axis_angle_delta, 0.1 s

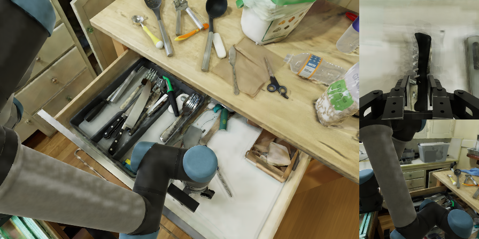R 373 -396 -162, 0 0 -100, -8 100 0, 23. Camera 232 -451 612, 35 29 -89, 64 -76 1

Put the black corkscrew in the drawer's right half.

position: 0.0 0.0 -0.4; rotation: -0.87 0.17 0.47 0.1; gripper: 0.0
